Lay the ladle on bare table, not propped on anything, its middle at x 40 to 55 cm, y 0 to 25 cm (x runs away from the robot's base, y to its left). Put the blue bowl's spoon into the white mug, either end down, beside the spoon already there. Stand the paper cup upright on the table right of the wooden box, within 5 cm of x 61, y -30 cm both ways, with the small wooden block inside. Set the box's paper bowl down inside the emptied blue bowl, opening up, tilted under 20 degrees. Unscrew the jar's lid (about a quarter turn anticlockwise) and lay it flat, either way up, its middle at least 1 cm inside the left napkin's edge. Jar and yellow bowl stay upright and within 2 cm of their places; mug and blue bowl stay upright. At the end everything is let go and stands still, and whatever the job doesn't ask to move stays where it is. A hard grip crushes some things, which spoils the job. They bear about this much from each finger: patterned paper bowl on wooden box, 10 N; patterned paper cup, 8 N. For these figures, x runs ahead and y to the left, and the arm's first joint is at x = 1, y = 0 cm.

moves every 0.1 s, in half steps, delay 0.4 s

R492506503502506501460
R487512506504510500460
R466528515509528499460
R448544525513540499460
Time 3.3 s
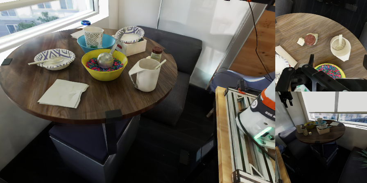C542 R521520366515599507491509401088e628455337

R424560537520556499460
R408568546524568498469
R397572551527576497479
R395572552527578497489
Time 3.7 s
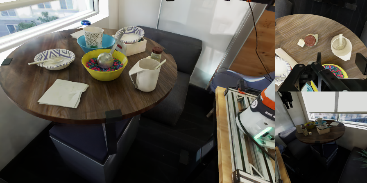C542 R520522367516598507484510402061e626455337

R393570551527580497500
R391568550526582499500
R391566550526582499500
R393566549527582497500
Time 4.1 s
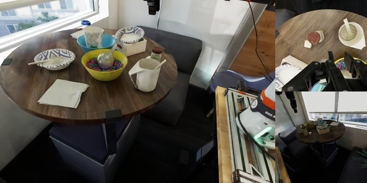C542 R510533372520597512453520414026e614456341

R396566548527582495500
R397566546528582494500
R399562545526578493500
R402560544526574495500
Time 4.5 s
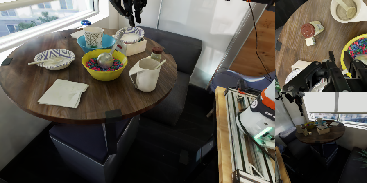C542 R497545378526596514424529442025e596462347

R412552539521564495500
R423544535519554494500
R441528527514540497500
R453516516511528498500
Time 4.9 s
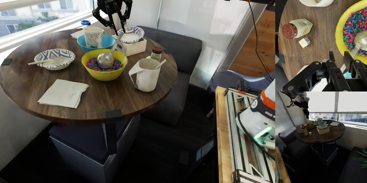C542 R484556384533593514408535480025e578474353

R469502509507518498500
R480492503505512498500
R487488499503506499500
R492490499
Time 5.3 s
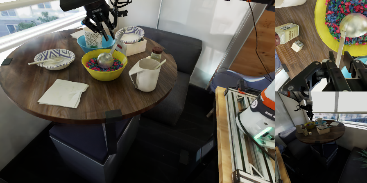C542 R475564389538592512407537507025e565488355

R496492499
R498492499
R498494499
R496498499
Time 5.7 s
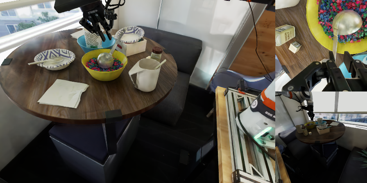C542 R472565390538592512408537511025e561493356

hold
hold
hold
hold
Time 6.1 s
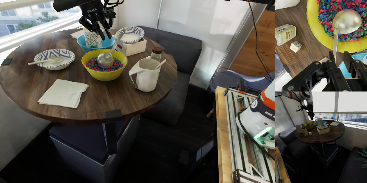C542 R472563390539591513408538513025e561494355

hold
hold
R505510498498500495500
R510522497499500491500
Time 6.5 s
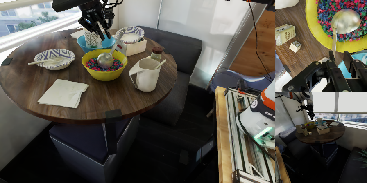C542 R471564390539591513408538513025e560495355

R511544498498500482500
R513562499498498478500
R514568503498496482500
R512568509498496489500
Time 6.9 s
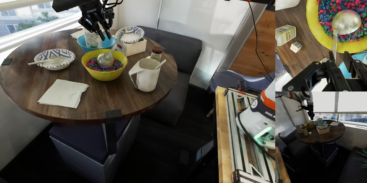C542 R472564390540591512409539513025e559496355

R513548511498494495500
R510526512
R508514512
R508510512
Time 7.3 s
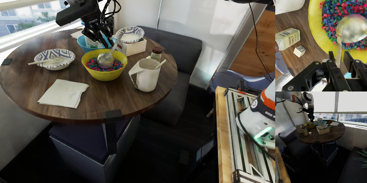C542 R475572388549587510413548514025e556503355

R508506512
R509502510
R507498509
R505496508
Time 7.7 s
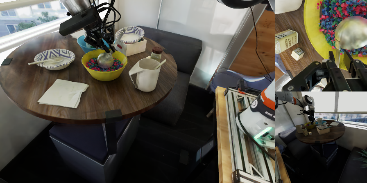C542 R476577389551585510414550514025e555505356

R505496508499496502474
R505498508499496502474
R508500507499496502477
R513506505498496499487
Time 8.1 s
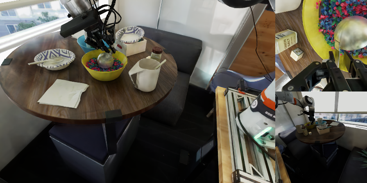C542 R477578389551585510414550514025e555505356

R515512501
R513514499
R508510497
R501508496
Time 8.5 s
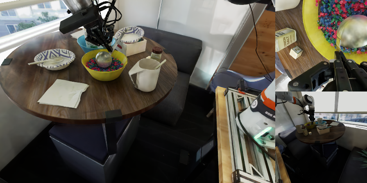C542 R476576390549587511413547513004e556503356

R501508498
R499508497
R498508499
R498496499
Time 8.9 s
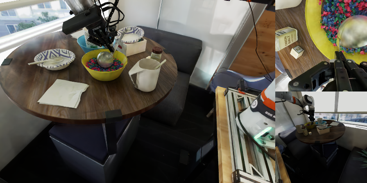C542 R477577390550586511413548512003e557501356

R498484499501502503497
R498464499502502507497
R501442498502504511497
R505414498504504523497
R512392496506504534497
R520386493505506538497
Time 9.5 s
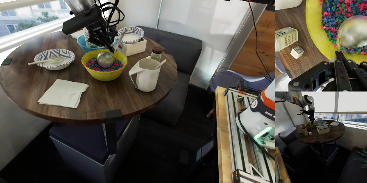C542 R477577390550586511413548512003e558500356

R532390489505506536497
R536416484502508529497
R532442482500508522497
R523468485499508513497
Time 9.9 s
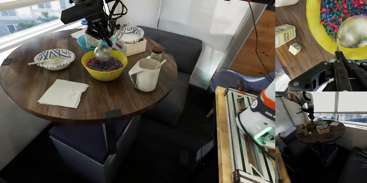C542 R475569391540591513408538511003e563491355

R513484488499508508497
R505490491498508506497
R500490494498508506497
R498486495498508506497
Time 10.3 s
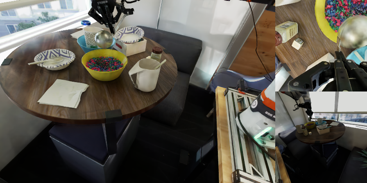C542 R478557391527595516404526512003e575477353

R497482497498508506497
R497480497496506505497
R497486497497504503497
R499492497
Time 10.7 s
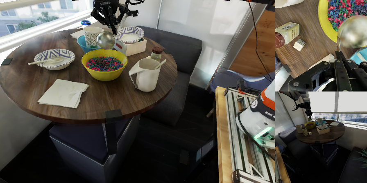C542 R480558390527595516404525512003e577474353

hold
hold
hold
hold
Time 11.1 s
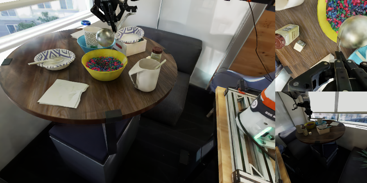C542 R480555390525596514404523514003e579473353

hold
hold
hold
hold
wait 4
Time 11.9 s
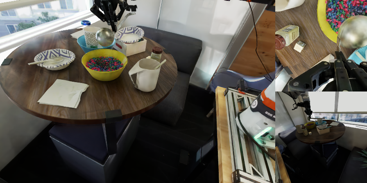C542 R480555389525596514404523514003e579473353

R497498501
R497498503
R505494498499496504497
R515492495498490506497
R541482483495474513497
R568474474491458522497
R602464464489444530497
R633456454486434536497
R653454447487428540497
